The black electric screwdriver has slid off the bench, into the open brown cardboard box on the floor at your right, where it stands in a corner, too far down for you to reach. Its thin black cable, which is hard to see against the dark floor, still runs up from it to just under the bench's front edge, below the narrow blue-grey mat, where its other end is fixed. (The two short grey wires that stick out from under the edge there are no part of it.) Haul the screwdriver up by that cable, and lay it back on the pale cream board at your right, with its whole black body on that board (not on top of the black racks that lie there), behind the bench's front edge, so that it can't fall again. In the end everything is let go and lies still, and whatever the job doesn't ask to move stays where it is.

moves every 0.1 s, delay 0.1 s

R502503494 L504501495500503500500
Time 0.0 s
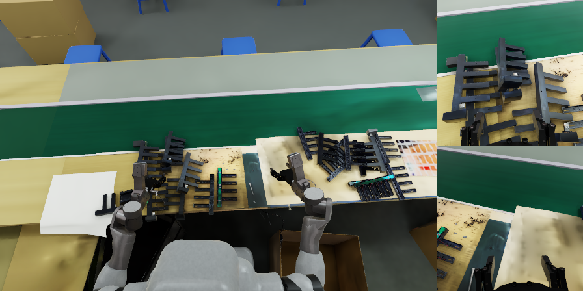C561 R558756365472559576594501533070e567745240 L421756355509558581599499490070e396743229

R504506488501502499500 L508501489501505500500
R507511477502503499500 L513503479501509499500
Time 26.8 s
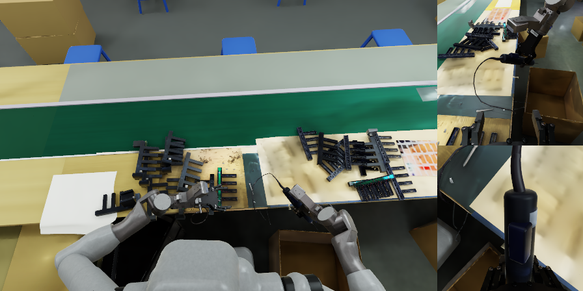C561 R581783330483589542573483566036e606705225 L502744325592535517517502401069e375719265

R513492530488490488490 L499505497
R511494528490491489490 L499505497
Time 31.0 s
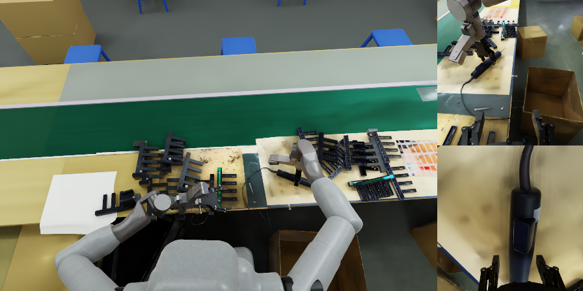C561 R589791364518598492536501593058e589700294 L502745324592536516517501401069e375720265

R498451490501500499506e523466488
R500456488501500499506e522461488
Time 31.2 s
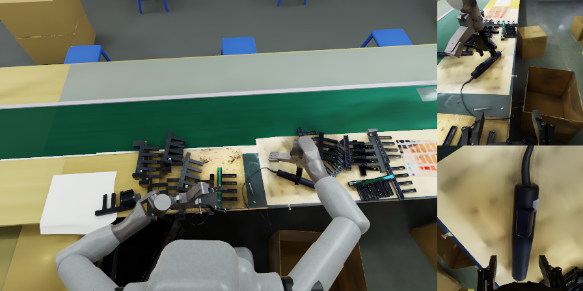C561 R588783362518598491537501593064e593695292 L502745324592536516517501401069e375720265

R503461488
R503472491
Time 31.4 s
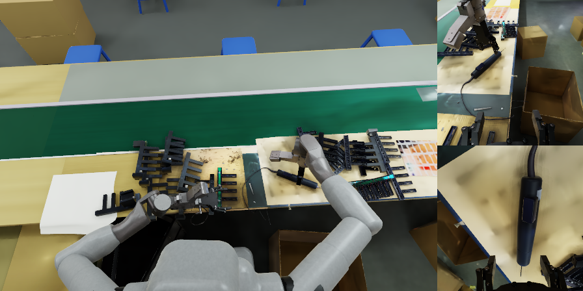C561 R587775359518598491537501593067e597688290 L502745324592536516517501401069e375720265

R502480494
R500489498
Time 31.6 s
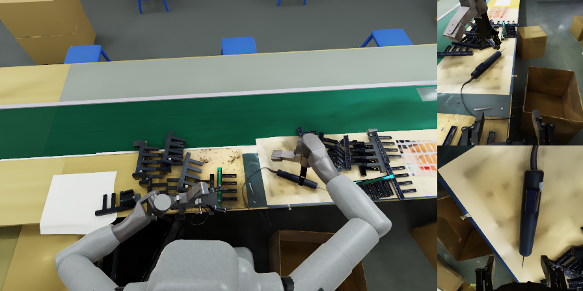C561 R588770357519598492537501593068e599684289 L502745324592536516517501401069e375720265

R501495501
hold
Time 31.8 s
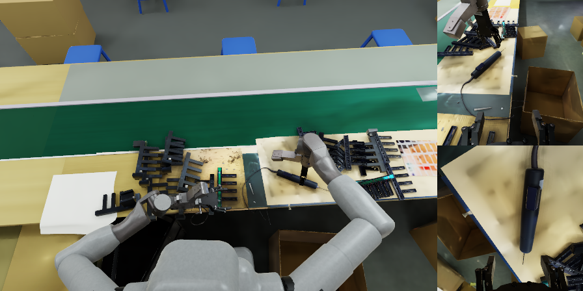C561 R588768357519598492536500593068e599682288 L502745324592536516517501401069e375720265

hold
hold
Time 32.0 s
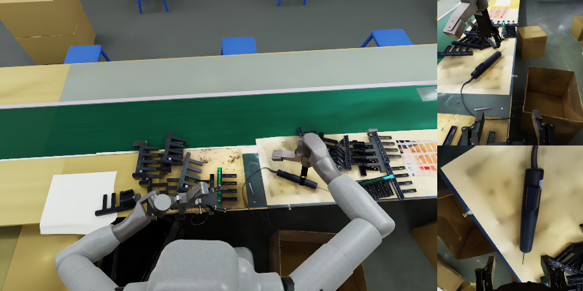C561 R588768357519598492536500593068e599682288 L502745324592536516517501401069e375720265

hold
hold
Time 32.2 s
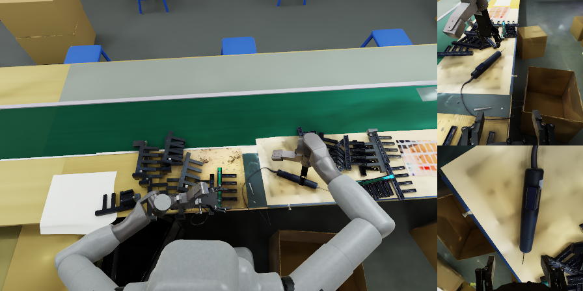C561 R588768357519598492536500593068e599682288 L502745324592536516517501401069e375720265

hold
hold
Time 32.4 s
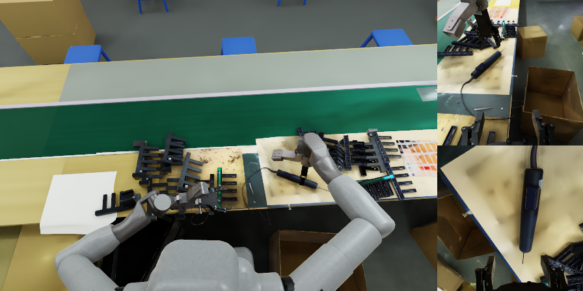C561 R588768357519598492537500593068e599682288 L502745324592536516517501401069e375720265

hold
hold
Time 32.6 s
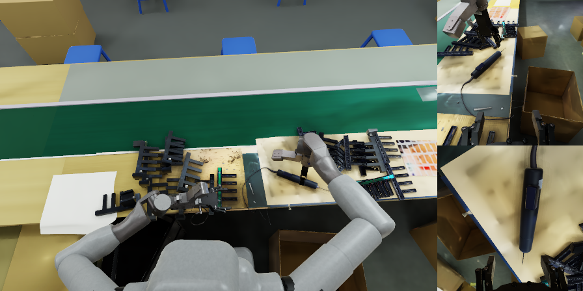C561 R588768357519598492537500593068e599682288 L502745324592536516517501401069e375720265

hold
hold
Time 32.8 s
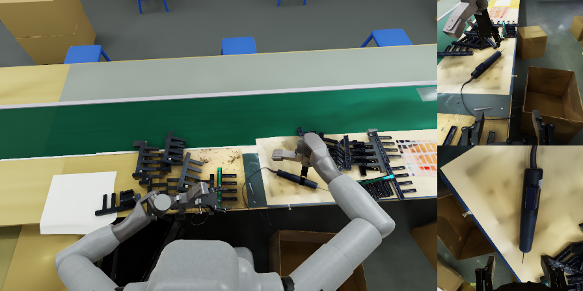C561 R588768357519598492537500593068e599682288 L502745324592536516517501401069e375720265

hold
hold
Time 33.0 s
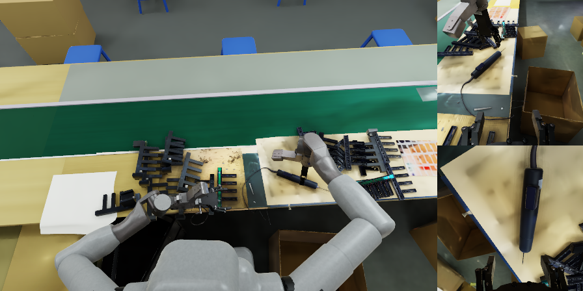C561 R588768357519598492537500593068e599682288 L502745324592536516517501401069e375720265

done
